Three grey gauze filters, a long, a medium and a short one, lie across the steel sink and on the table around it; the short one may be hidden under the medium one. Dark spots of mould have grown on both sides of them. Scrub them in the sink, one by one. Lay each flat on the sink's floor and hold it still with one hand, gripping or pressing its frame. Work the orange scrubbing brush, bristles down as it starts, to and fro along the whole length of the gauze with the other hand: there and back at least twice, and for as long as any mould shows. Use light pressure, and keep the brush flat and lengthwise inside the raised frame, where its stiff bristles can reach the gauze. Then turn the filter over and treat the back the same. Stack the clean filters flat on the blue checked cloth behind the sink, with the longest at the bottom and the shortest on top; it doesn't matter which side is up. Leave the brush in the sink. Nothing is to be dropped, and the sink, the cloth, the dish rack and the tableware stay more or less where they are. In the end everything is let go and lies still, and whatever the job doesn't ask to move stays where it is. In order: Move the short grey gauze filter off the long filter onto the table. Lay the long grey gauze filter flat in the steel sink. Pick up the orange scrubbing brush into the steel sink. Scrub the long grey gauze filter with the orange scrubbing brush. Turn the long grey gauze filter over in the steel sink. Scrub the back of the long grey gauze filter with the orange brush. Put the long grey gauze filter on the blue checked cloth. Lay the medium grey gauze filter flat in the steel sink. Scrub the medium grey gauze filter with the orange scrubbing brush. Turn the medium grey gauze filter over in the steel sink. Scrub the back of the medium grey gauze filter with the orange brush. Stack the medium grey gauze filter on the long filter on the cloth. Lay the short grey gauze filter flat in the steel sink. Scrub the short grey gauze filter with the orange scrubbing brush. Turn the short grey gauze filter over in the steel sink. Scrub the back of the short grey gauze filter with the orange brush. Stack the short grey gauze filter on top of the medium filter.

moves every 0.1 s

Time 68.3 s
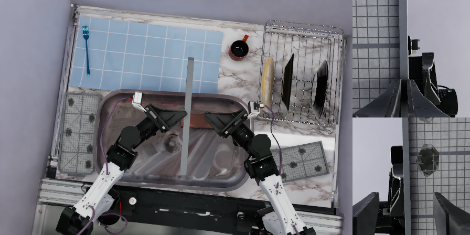C583 R524794293432500574499600499046 L505794294574501568500400501007

R500498503
R499500502 L501503501
R498501502 L500503501
R498502501 L500503501
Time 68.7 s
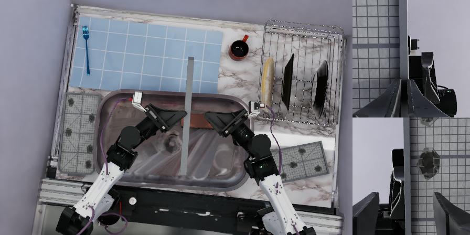C583 R524794294433499574498600499046 L505794294574500568500400500007

L500504501
L500504501
L500504501
L500504501
L500504501
L500503501
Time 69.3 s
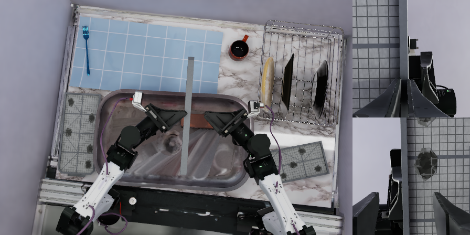C583 R524794294433500574498600499046 L505794294574501568500400501007

L500503501
L500503500
L500502500
hold
hold
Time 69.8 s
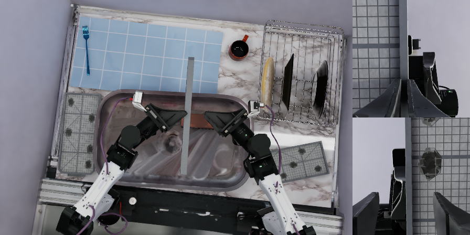C583 R524794294433499574498600499046 L505795294574501568501400501007

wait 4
R494499499
R487498498
R480496499
R478497502
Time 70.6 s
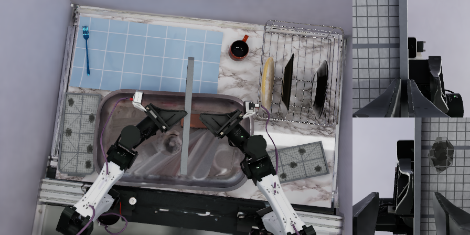C583 R519791292431498572497600501046 L505795294574502568501400501007

R486501506499503499500
R490505508498504498500
R493507508498504498500
R492507507499504498500
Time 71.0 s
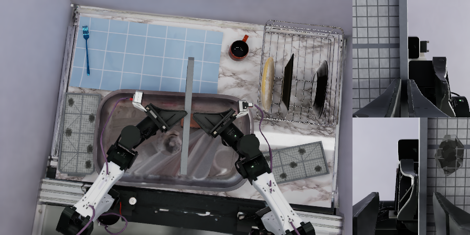C583 R514791293431498572498600500046 L505795294574502568501400501007

R491508506499503499500
R495508505499503499500
R496506506500503499500
R497504506501503499500
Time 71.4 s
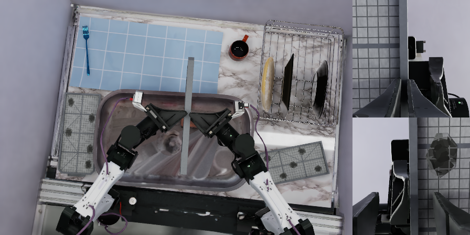C583 R511793293431500573499600499046 L505795294574502568501400501007

R496504505
R495504505
R494503505
R494503504
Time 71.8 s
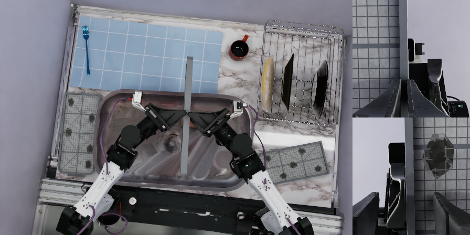C583 R510794294433500574499600498046 L505795295573502569501400501007

R495503503 L501499498
R496502501 L502499497
R496502501 L502499496
R496502501 L502499496
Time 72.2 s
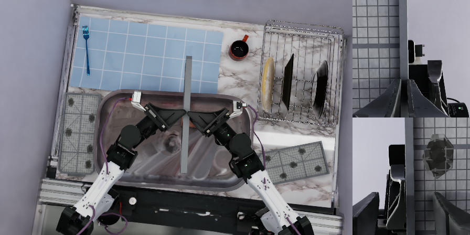C583 R510794294433500575499600499046 L504795295572502569502400501007

R496502501 L502499497
R496502500 L502499497
R497502499 L502499496
R497502499 L503499496
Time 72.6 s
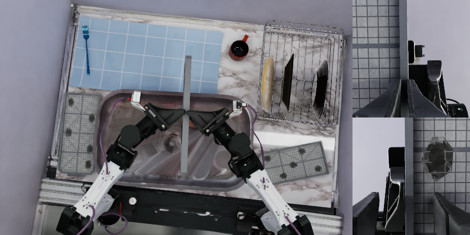C583 R510794295434500575499600500046 L504795295572502570502400501007

R498502499 L503499496
R498501499 L503499496
R498501498499499500460 L503499496
R498501498499499500460 L503499496
